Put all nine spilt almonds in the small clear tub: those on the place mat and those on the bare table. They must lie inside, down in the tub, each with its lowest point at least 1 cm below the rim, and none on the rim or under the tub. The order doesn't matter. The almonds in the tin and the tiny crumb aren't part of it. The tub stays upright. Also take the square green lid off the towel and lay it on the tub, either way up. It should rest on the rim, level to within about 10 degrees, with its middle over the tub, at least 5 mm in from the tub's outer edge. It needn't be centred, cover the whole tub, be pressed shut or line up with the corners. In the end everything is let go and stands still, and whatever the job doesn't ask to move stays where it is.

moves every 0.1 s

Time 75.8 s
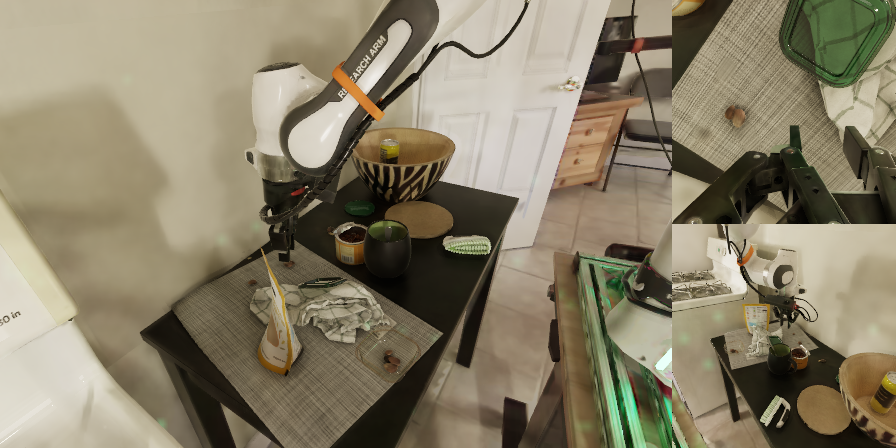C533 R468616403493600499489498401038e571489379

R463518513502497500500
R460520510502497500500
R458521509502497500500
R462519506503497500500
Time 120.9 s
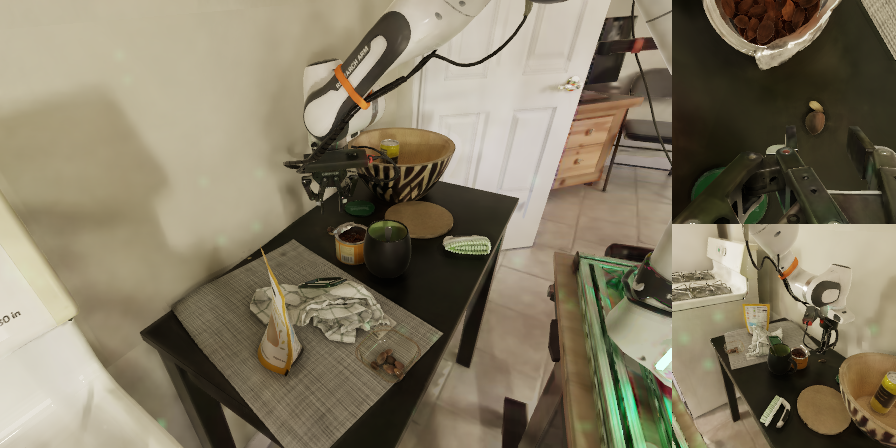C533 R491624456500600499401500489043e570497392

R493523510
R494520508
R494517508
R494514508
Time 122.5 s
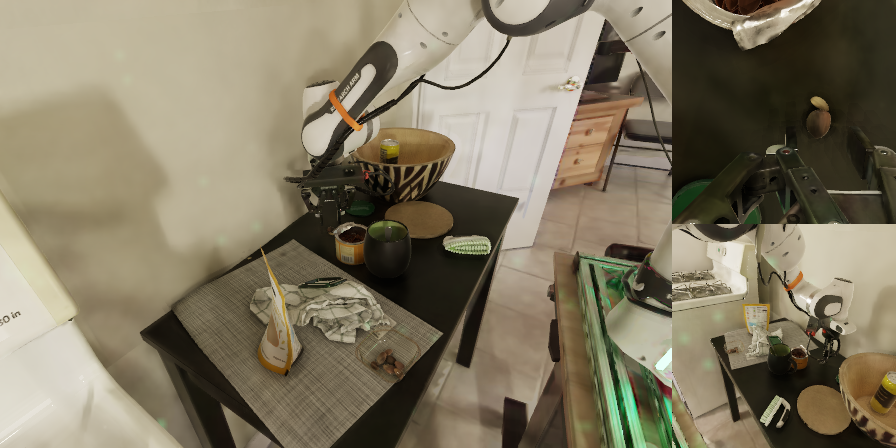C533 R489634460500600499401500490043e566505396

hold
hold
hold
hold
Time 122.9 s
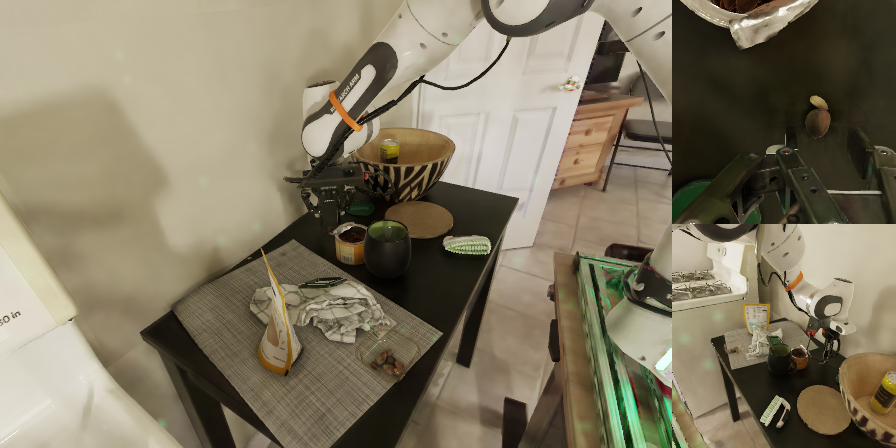C533 R489634460500600499400500490043e566505396

R500502499
R499505498
R499506498
R499508498
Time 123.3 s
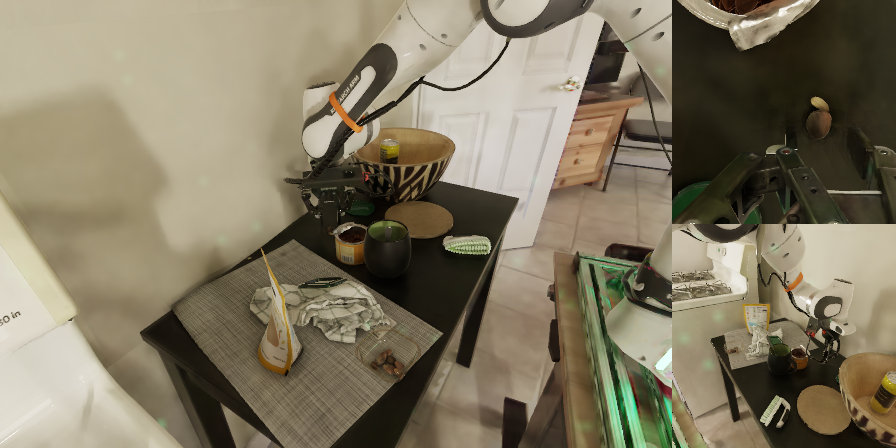C533 R489635460500600499400500491043e566505396

R499509498
R498509498
R498509498
R498509499
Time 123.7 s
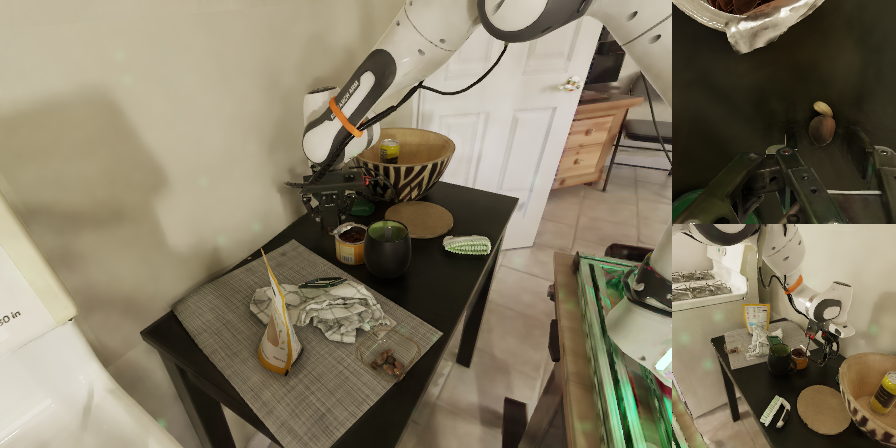C533 R490638460501600499400501491043e565507396

R498509499
R498509499
R498509499
R498509499
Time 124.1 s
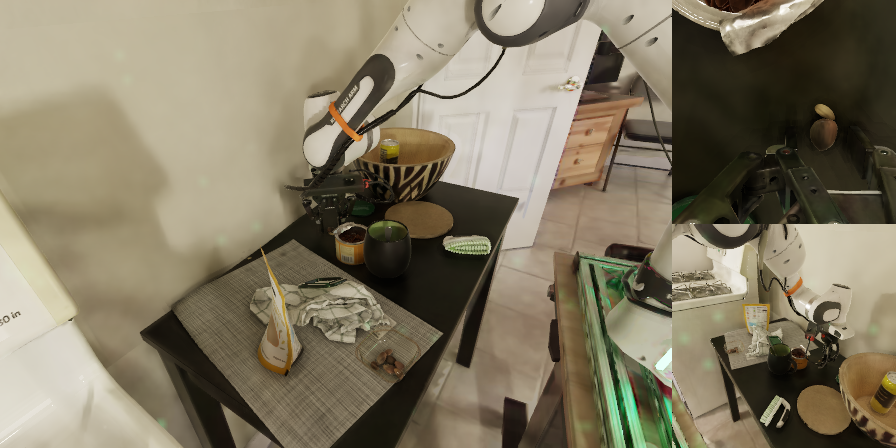C533 R489640460500600500400500491043e565508396

R498511498
R499514498
R499516498
R500500500
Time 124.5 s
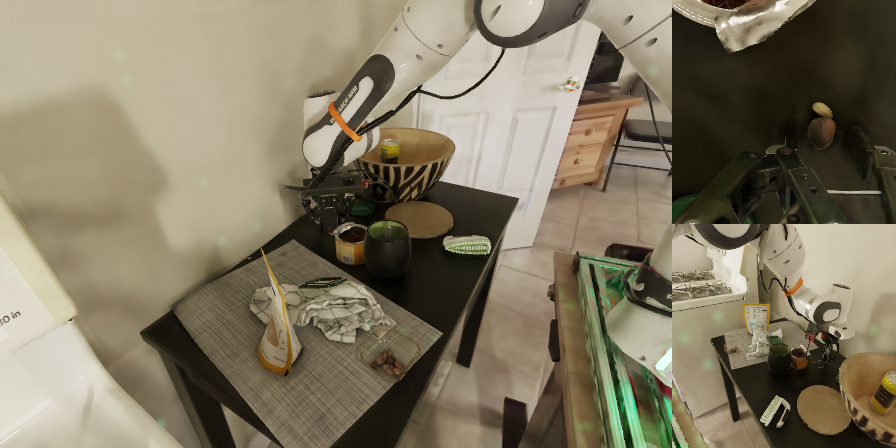C533 R489640460500600500400500491043e565508397

hold
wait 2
R500500500500500500460
R500500500500500500460
R501500499500500500461
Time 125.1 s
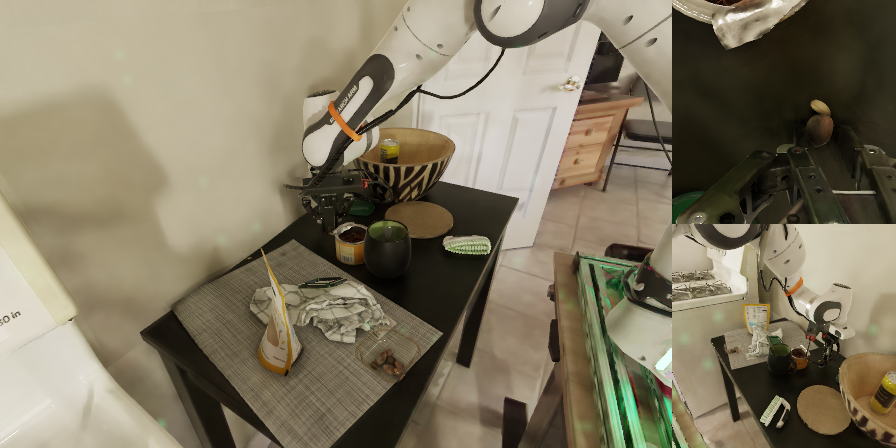C533 R489639460500600500400500491026e565508397

R502501499500500500470
R502502498500500500479
R502502498500500500481
R502502498500500500481
R502502498500500500481
R502502498
R502502498
R500479491
R499456484500499500490
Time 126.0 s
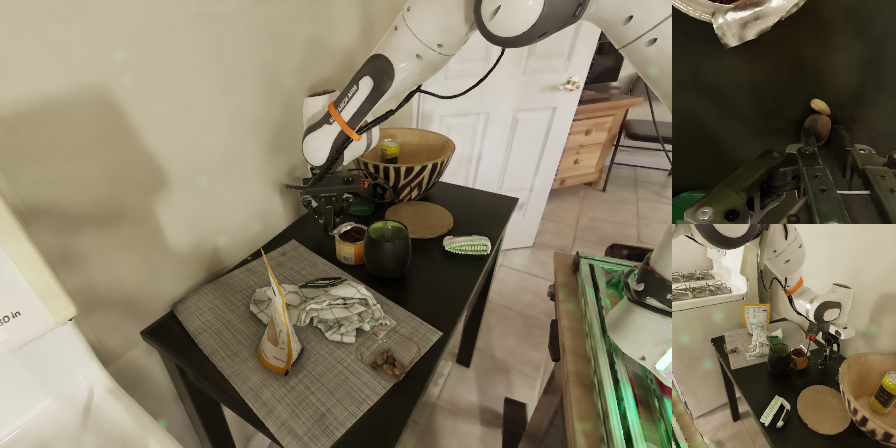C533 R488639460500600500400500491019e565507396

R496438467500495500490
R496424453499492499490
R502437458499493498490
R509449458499493498490
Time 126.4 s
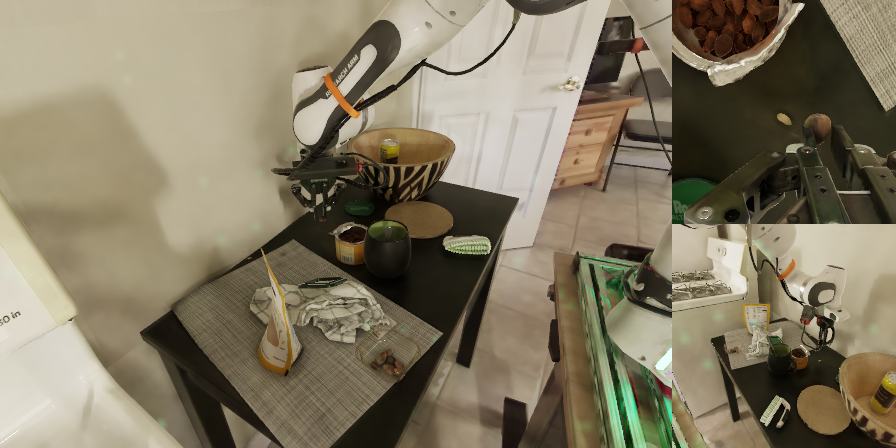C533 R484625452498600500401498486019e567499390

R515463459500493497490
R518469458500492497490
R516474464501493497490
R516476462501493498490
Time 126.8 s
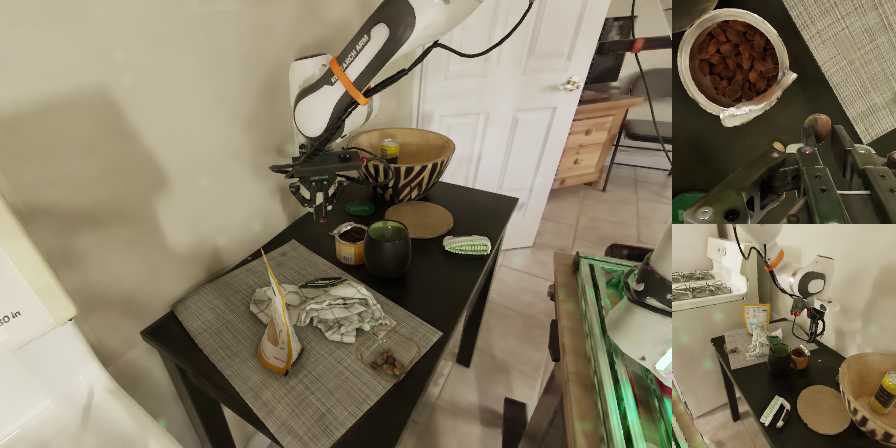C533 R485618439499600499402499480019e571491384

R518477460501493499490
R519479456501492499490
R517480464502493500490
R518481463503493500490
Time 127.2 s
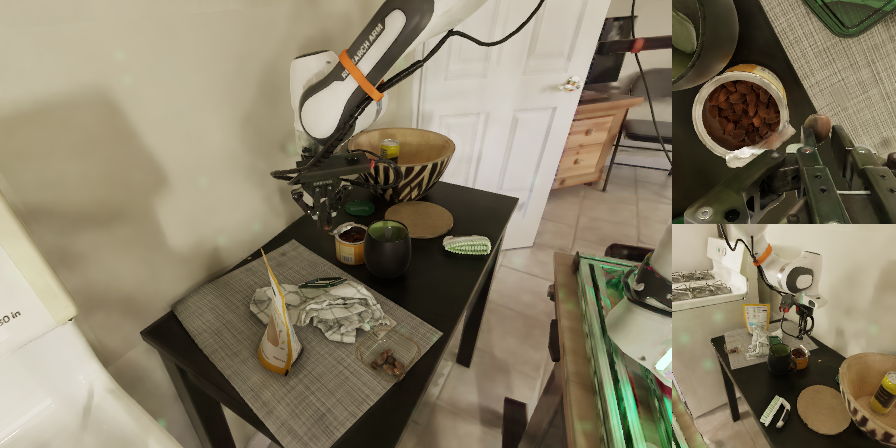C533 R488616427500600497404500474019e575485379

R519482461503493500490
R520483457503492500490
R518484464503493501490
R518484464503493501490
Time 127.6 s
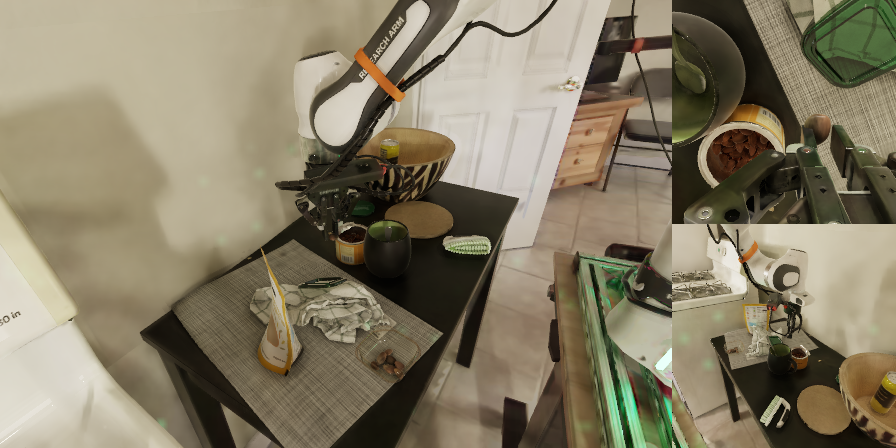C533 R491615416501600497405500468019e578481375

R519484463503493501490
R521484460503493501490
R518484466503494501490
R518484465503494501490
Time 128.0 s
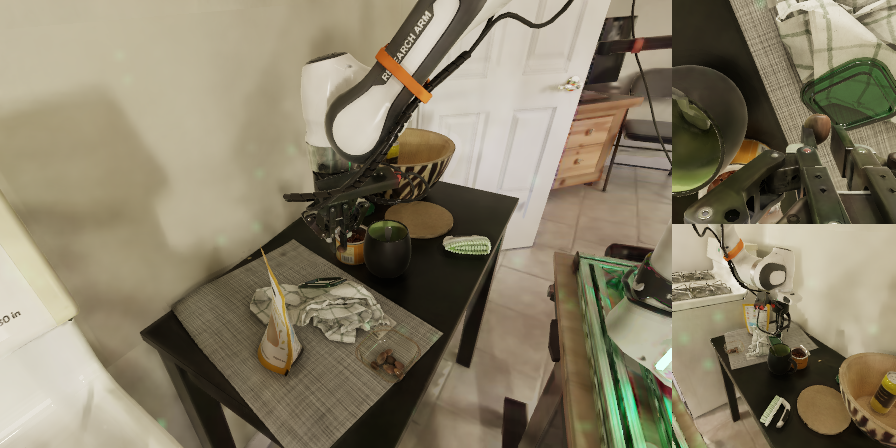C533 R496614404501600497407500462019e583477371

R519484464503493501490
R520485461503493501490
R518485468503494501490
R519486467503494502490
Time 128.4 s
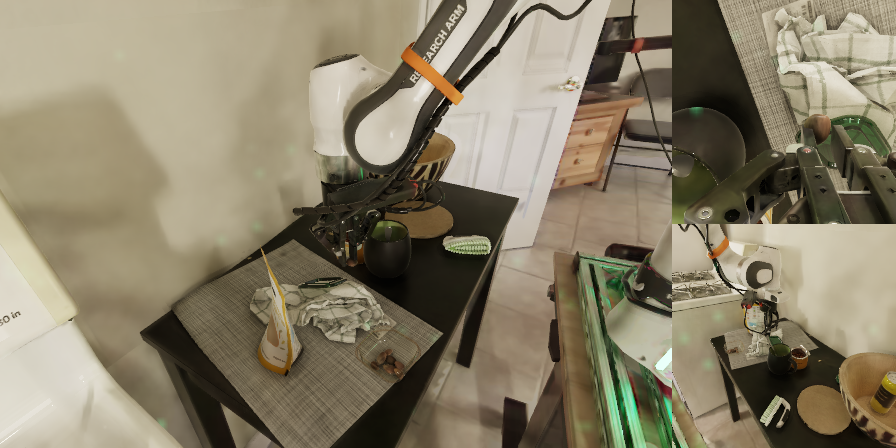C533 R501613391502600497410501456019e588474366

R520486466503493502490
R522487462503492502490
R519487469503493502490
R519489468503493502490
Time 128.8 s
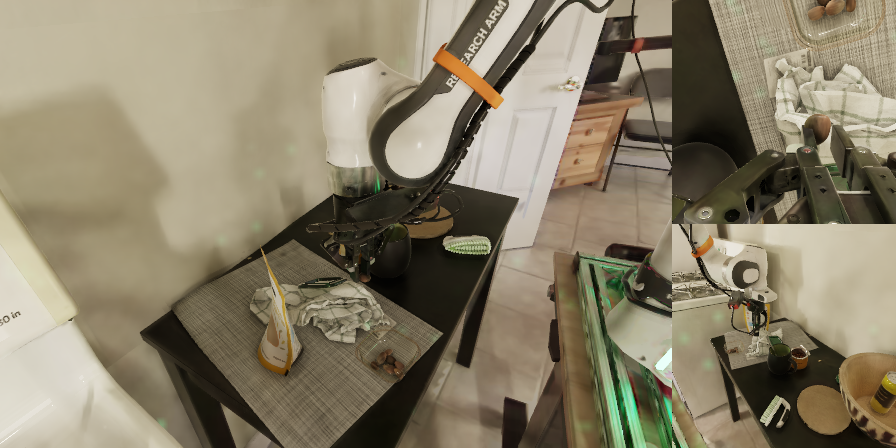C533 R506613379502600497413500450019e592471363

R519491467503493502490
R519494463503493502490
R516493469503494502490
R512499469503494502490
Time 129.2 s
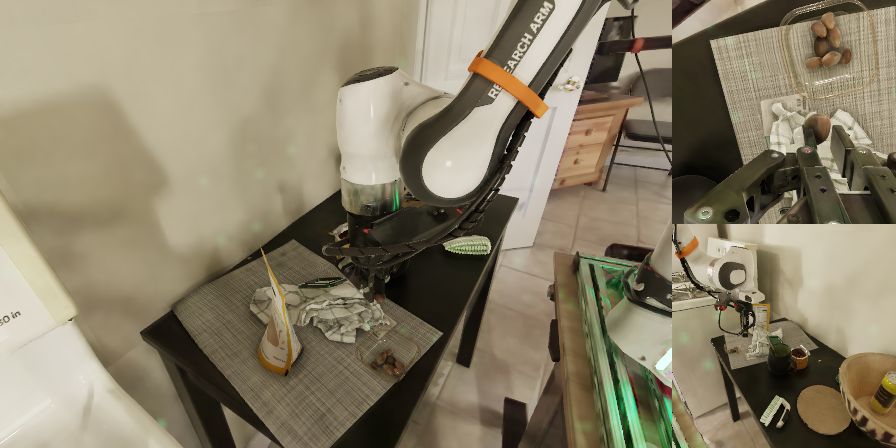C533 R511615368502600497416500446019e595470360

R508505469503493502490
R506511466503492502490
R504510472503493502490
R500519477502495502490
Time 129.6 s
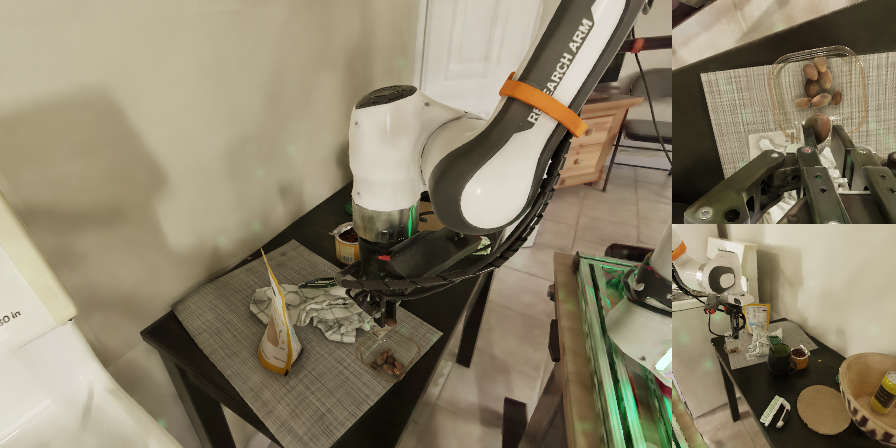C533 R514618358502600498420501440019e594470358

R497528481502496502490
R495536483502497501490
R494531486501497501490
R493527491
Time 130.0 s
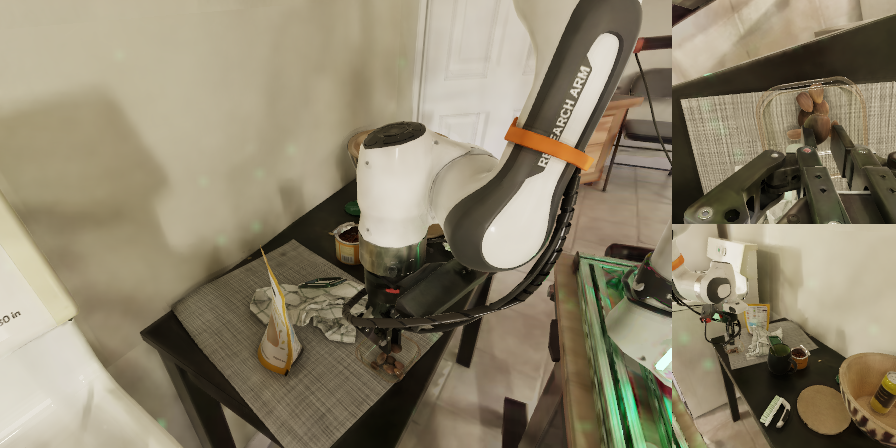C533 R516628352502600499421501439019e587473358

R491521497
R489514500
R488509502
R487503501502499502514
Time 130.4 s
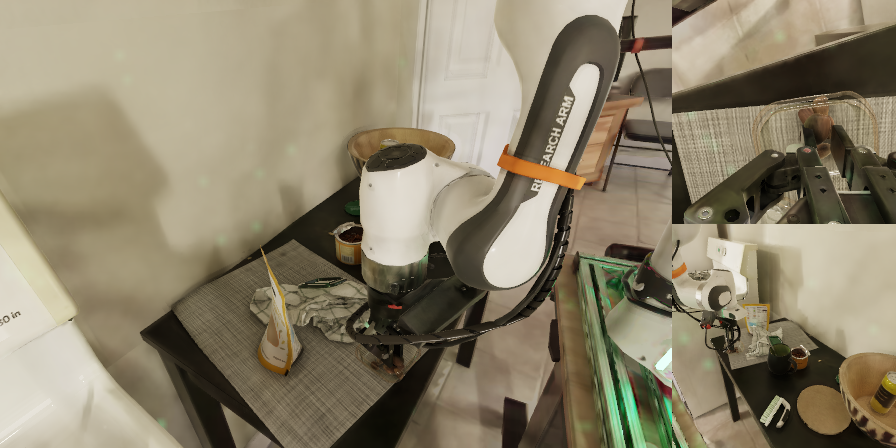C533 R517633352502600498421500438019e583476358

R487500501502499502513
R496481501502499502513
R505464501502499501505
R506464502
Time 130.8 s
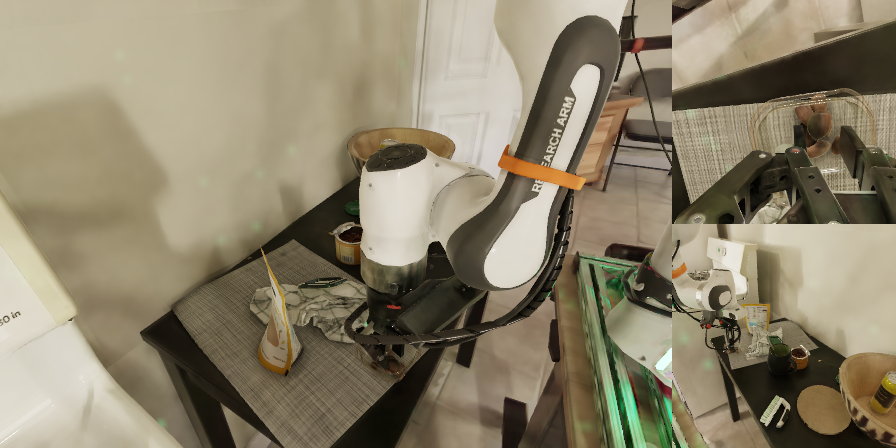C533 R516632352501600499421500438032e583475358

R507468501
R506476501
R505484501
R503488501
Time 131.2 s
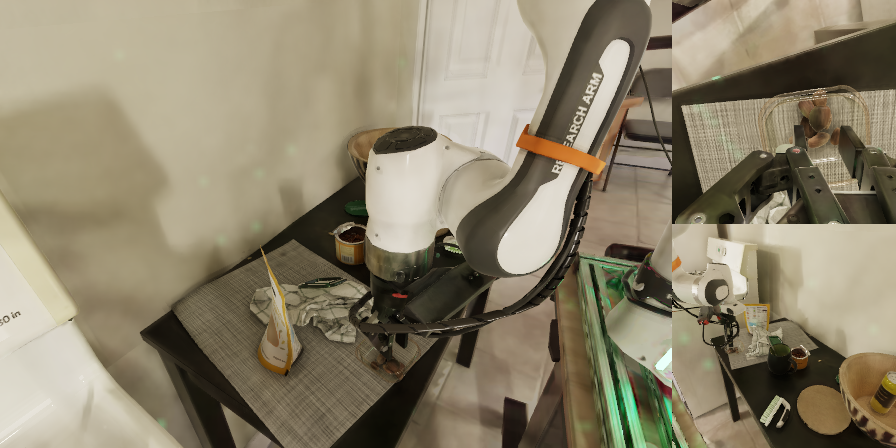C533 R517628352500600500421500438031e588473357

R502489501
R501490501
R500492501
R500495502
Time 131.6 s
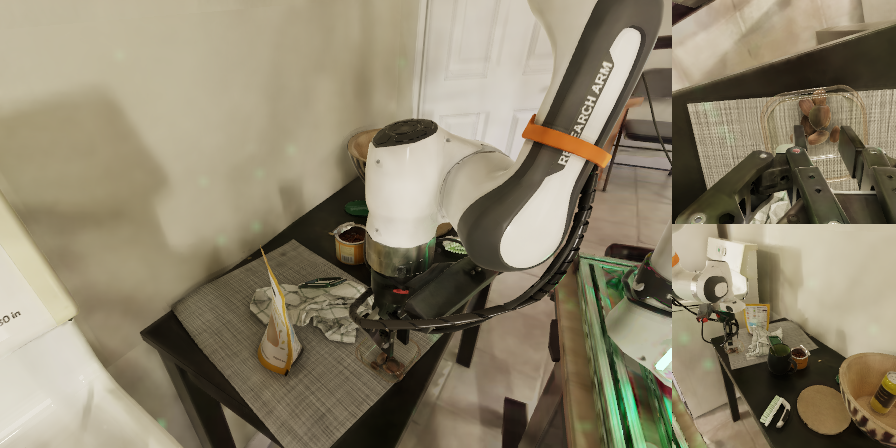C533 R518625352501600500422501438031e591471357

R500498502
hold
hold
R500502499
